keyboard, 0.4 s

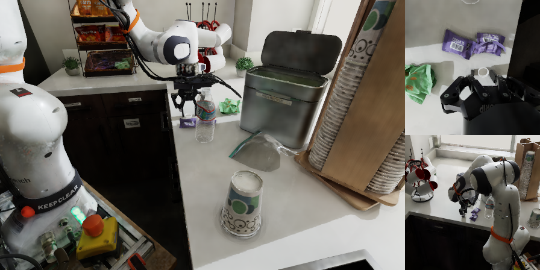R -56 397 760, 2 100 -1, -99 2 -17, 52. Camera 407, 0 55 83, 100 0 0

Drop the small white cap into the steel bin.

> d1 r2 w1 x44
